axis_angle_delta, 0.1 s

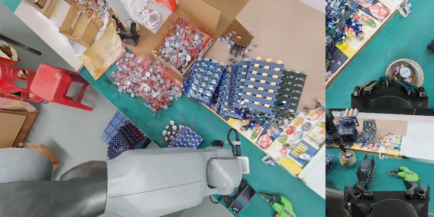R 290 -322 212, 77 23 -59, 28 -96 -2, 89. L 539 -36 81, 14 -15 -98, -75 -67 0, 6. Camera 559 113 719, -7 22 -97, 63 -75 -21

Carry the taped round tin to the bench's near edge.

left position: -0.2 -0.1 0.1; rotation: -0.73 0.68 0.09 0.2; gripper: 0.0
